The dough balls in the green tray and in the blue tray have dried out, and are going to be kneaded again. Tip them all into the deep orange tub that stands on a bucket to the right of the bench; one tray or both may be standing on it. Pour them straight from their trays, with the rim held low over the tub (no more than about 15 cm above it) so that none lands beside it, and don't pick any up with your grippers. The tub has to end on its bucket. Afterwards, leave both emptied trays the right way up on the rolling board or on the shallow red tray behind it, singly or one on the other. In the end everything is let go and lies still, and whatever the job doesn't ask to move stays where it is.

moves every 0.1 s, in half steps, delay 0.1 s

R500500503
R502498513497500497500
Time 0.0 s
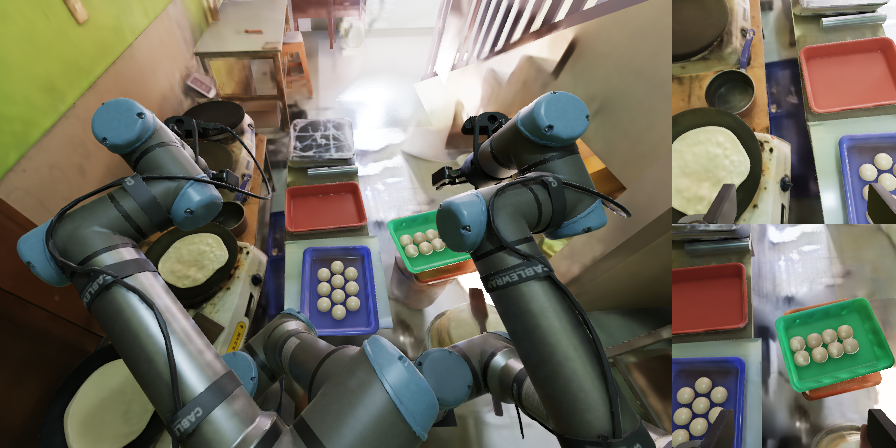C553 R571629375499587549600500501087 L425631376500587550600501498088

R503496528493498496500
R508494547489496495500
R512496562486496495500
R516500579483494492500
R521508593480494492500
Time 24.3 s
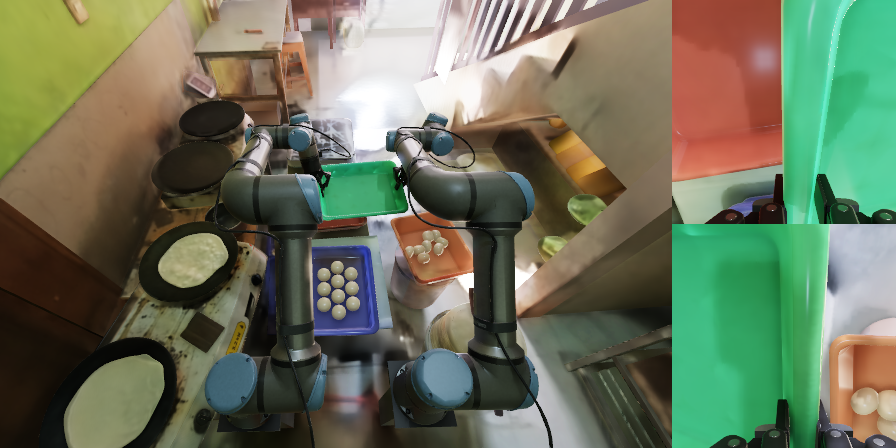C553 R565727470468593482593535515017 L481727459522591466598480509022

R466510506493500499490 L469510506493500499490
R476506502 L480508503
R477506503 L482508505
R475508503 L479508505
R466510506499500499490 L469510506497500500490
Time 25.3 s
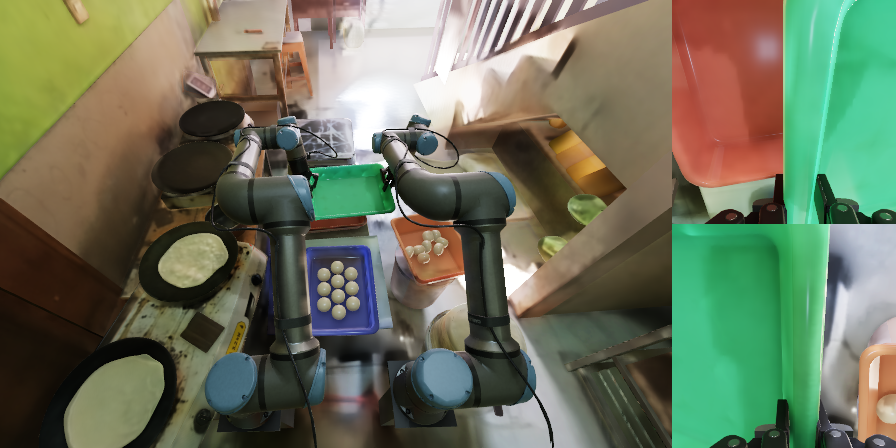C553 R553731472469592477593535513017 L469731461523589461597479510022

R469508506497500500490 L473510505
R469510503 L472510506497500500490
R463510506497500500490 L468512505
R465510505 L469512506497500500490
R466510506 L469512506
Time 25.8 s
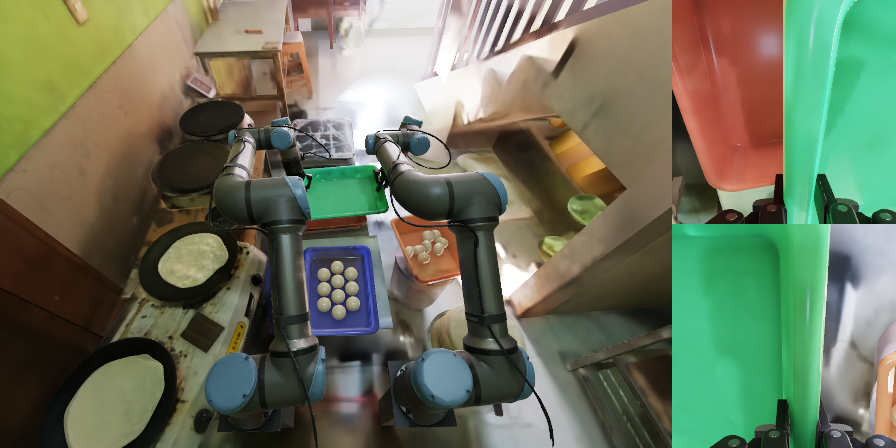C553 R546734474469592475593535512017 L463733463523588459597479510022

R466510506497500500490 L469510506497500500490
R463510506 L468512505
R468510505 L473510505
R469510503 L473512505499500499490
R468512505499500499490 L472512506
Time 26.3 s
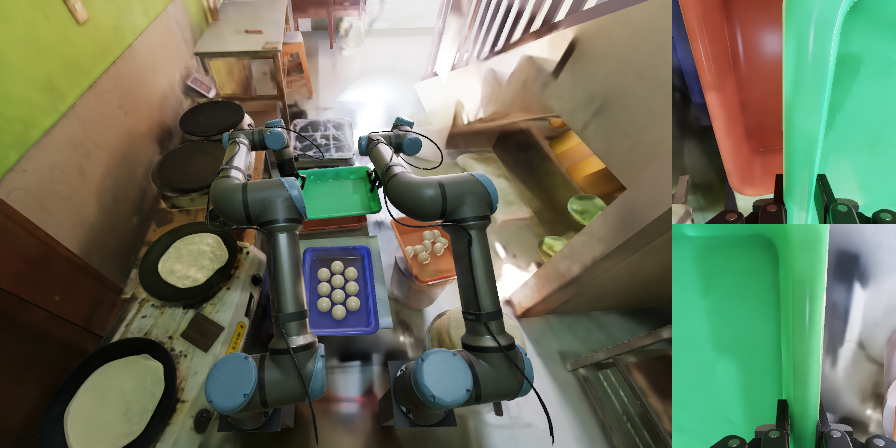C553 R539736475469591474593535511017 L456736464523588458597479510022

R466512506 L469514506496500499490
R466512506496500499490 L469512506
R466512506 L470512505
R466512506 L470514505
R475510503 L477512503
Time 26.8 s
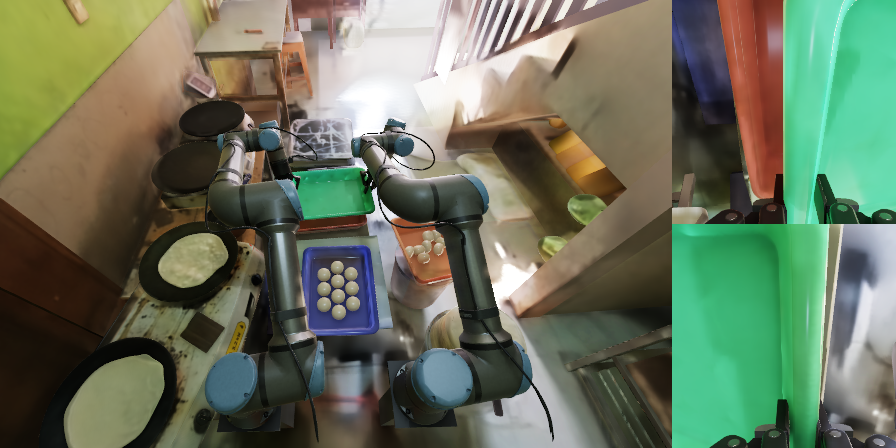C553 R533739476470591472593534510017 L449738465523587456597479510022

R477512503 L482512505499500499490
R479514502 L483514503
R479516505497500500490 L483516503
R480514503 L484516502
R483514503 L486514503499502501490
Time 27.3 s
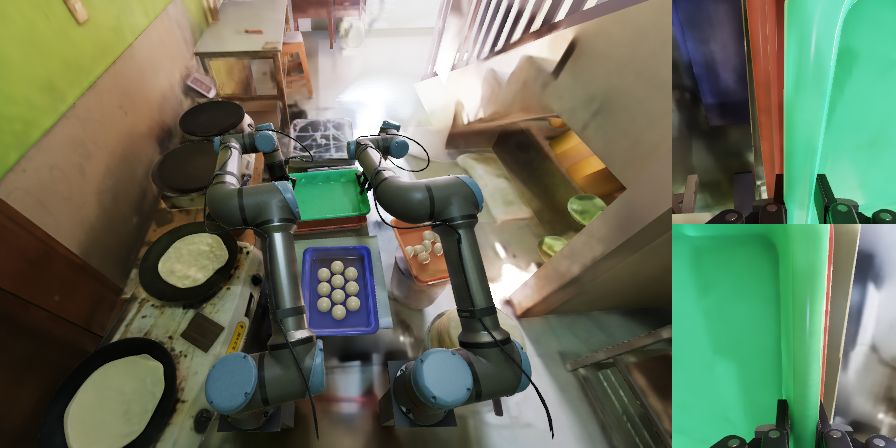C553 R529742477470591471593534510017 L445742466524586456597479511022

R486510500 L490510502
R492510500 L496510501
R496510501 L500512500
R496512501 L500514500
R496512501 L500514500
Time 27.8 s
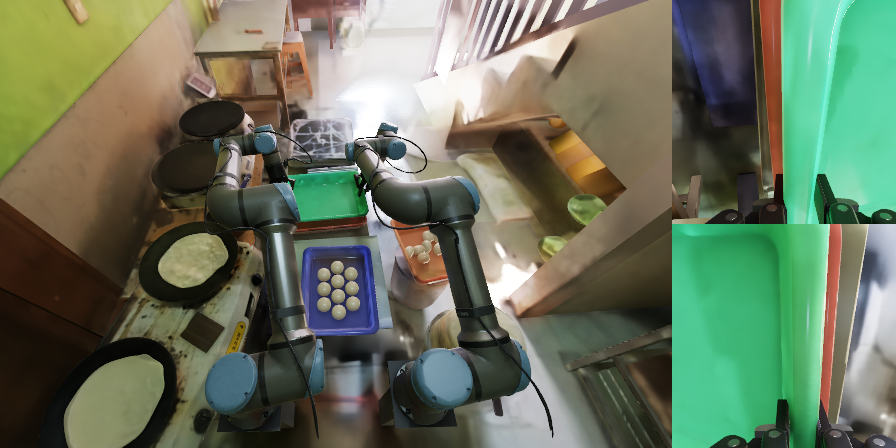C553 R527744477470591471593534510017 L444744466523586455597479510022

R496512501 L499512499
R496510499 L499512499
R494508500 L499510499
R496508499 L501508499
R496506501 L500508500
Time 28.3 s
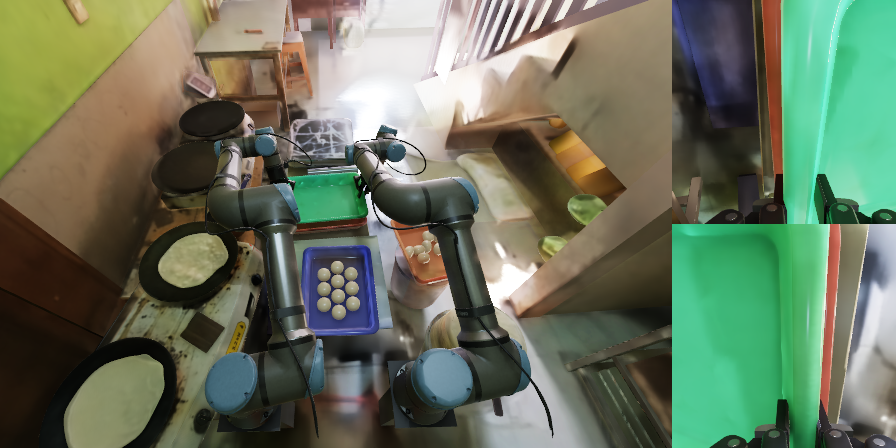C553 R527747477470591471593534510017 L444746466523586455597479510022

R497506500 L500510500
R497506500 L501508499
R496504501 L500506500
R496506501 L500508500
R496506501 L500506500
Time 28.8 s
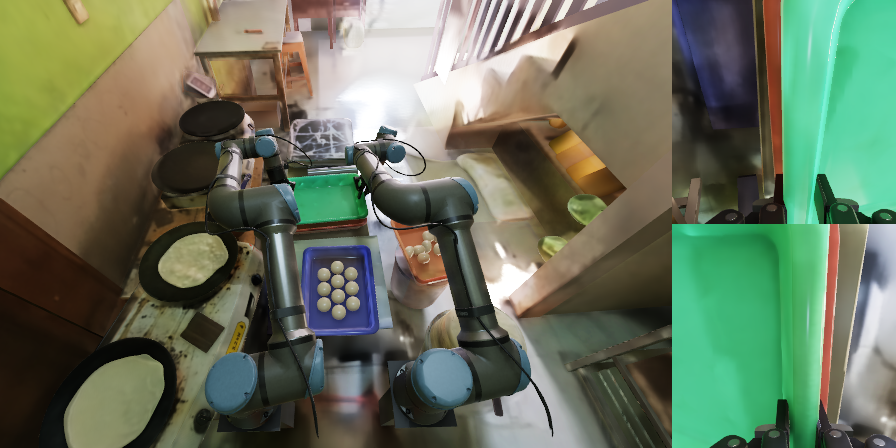C553 R527748477470591471593534510017 L444748466523586455597479510022

R496506501 L500506500
R496504501 L500506500
R497504500 L500506500
R497504500 L501506499
R497506500 L501506499
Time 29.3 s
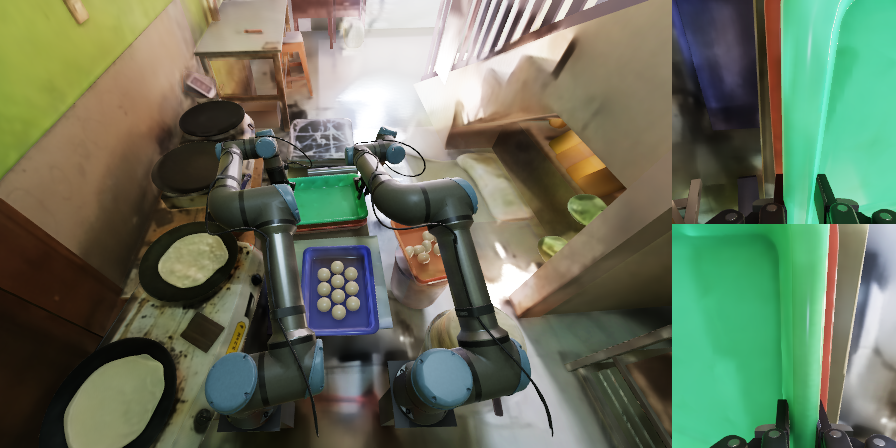C553 R527749477470591471593534510017 L444749466523586455597479510022

R496506501 L500506500
R496504501 L500506500
R497504500 L500504500
hold
hold
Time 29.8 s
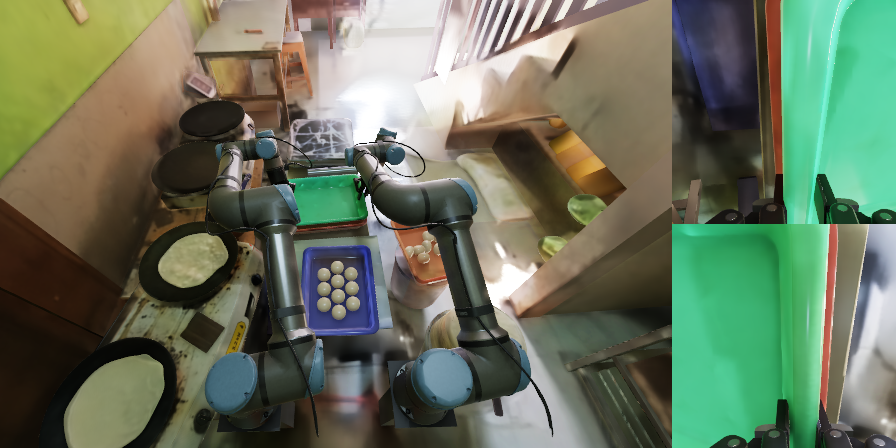C553 R527750477470591471593534510017 L444750466523586455597479510022

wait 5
R497500500500498500537 L501500499500500500532
R497500500500498500537 L501500499500500500532
R497500500500500500537 L501500499500500500532
R500500500500500500526 L500498500500500500524
R500500500500500500514 L500498500500500500512
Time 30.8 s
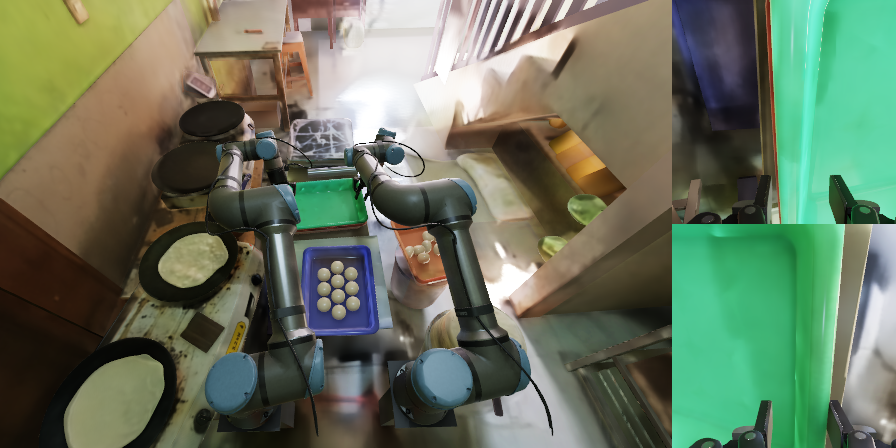C553 R527750477470591471593534510046 L444750466523586455597479510048

hold
hold
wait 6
R504486501 L497486500
R508474500 L494474500
R520444500 L489442497
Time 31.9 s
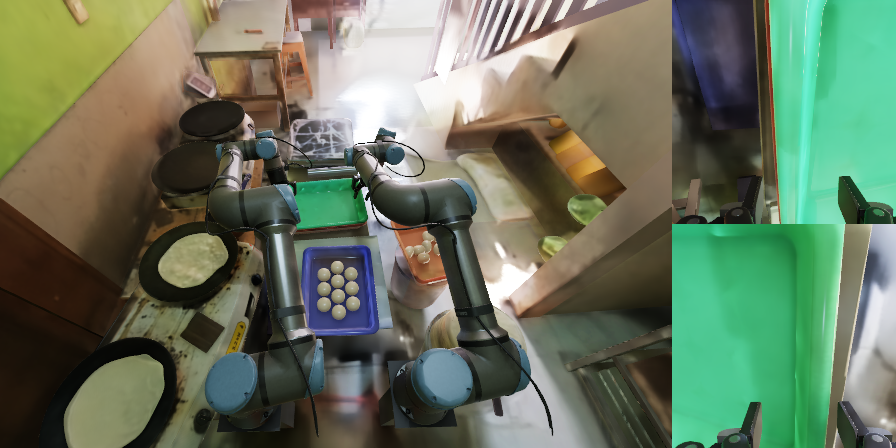C553 R527749477470591470593534510054 L444749466523586455597479510054

R528422499 L483422495
R529410484 L484408479
R525412468 L489412465
R516434460 L498434459
R509454467 L501456465
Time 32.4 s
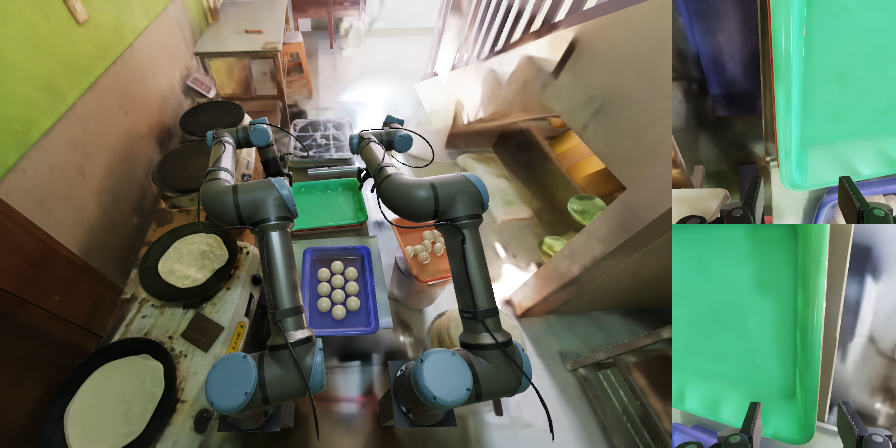C553 R532733473470591470593534510054 L442732462523586455597479510054

R504478482 L501482482
R503490491 L498494490
hold
hold
hold
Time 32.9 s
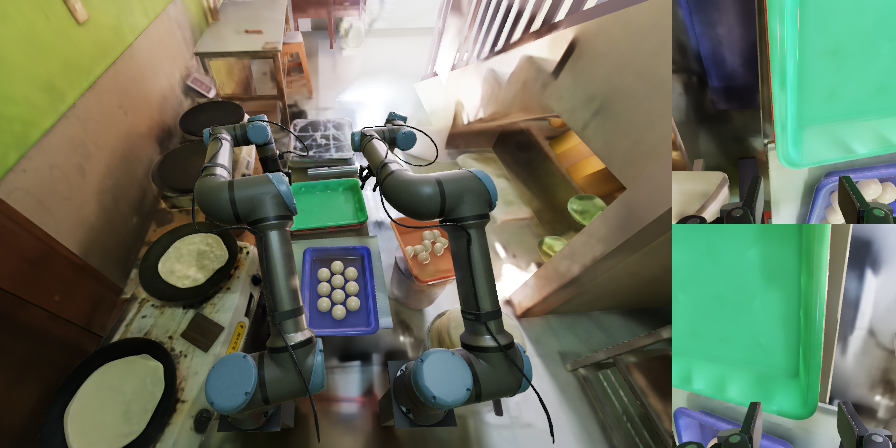C553 R533728470470591470593534510054 L442728458523586455597479510054

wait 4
R500502497
R498506487
R497512472499500501500
R495516453496500501500
R492522436494500503500
R491526420493500504500
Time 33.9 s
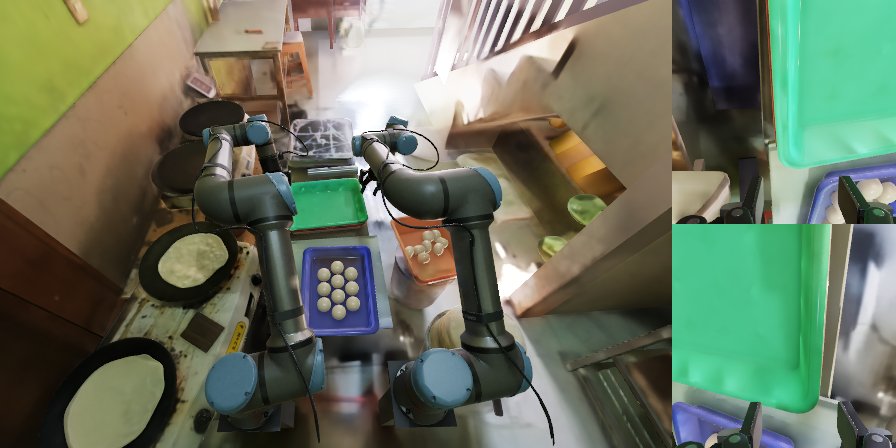C553 R533731464469590469593535510054 L442728458523586455597479510054

R491532403493500504500
R494532388490498504500
R495534373490498504500
R497534361490500504500
R499534349492500506500
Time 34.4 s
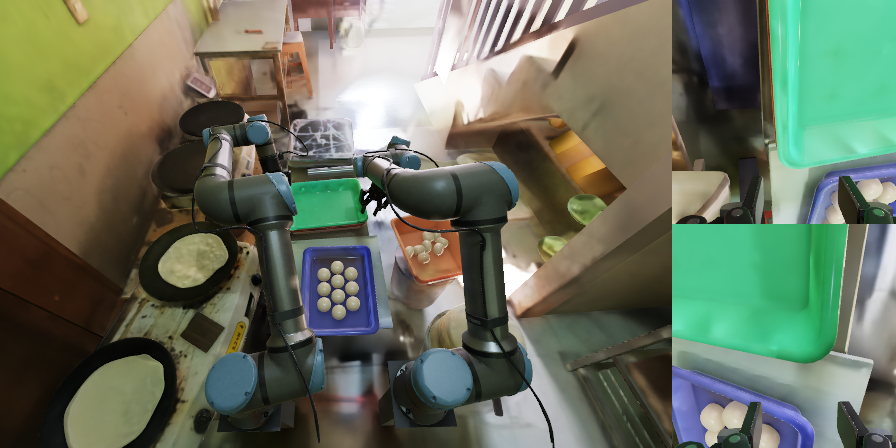C553 R532738440466587463592539508054 L442728458523586455597479510054

R503532342490500504500
R505528336490500504500
R507524334490500504500
R508522336492500506500
R508520344493500504500
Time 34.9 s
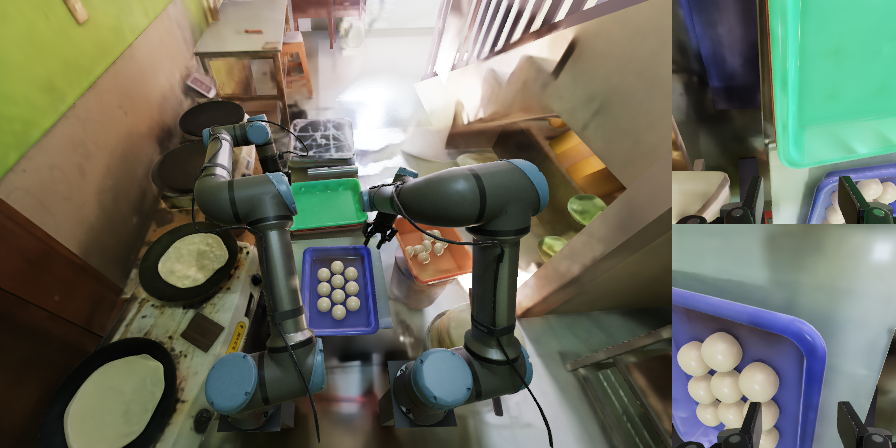C553 R533745403463583457590543504054 L442728458523586455597479510054

R510516357493500504500
R510512374494500503500
R509508395494500503500
R507506421
R502504452
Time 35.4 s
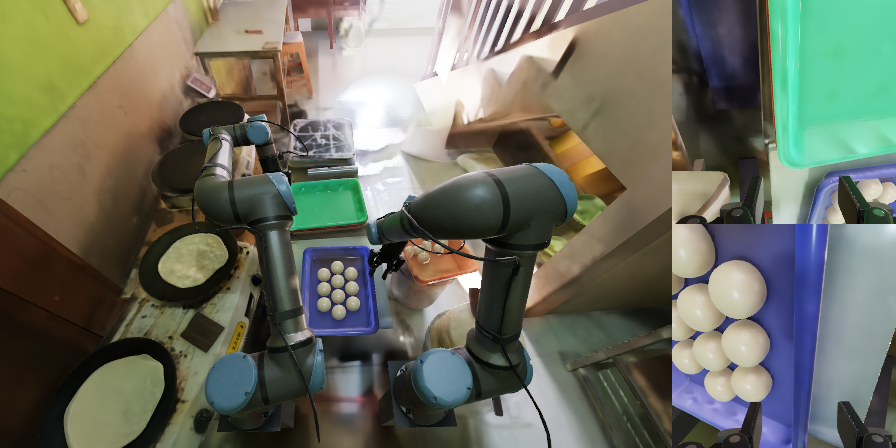C553 R536748374461579453589545502054 L442728458523586455597479510054

R501502479
R499500496
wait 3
L501500499
L500504492500500497500
L502508480
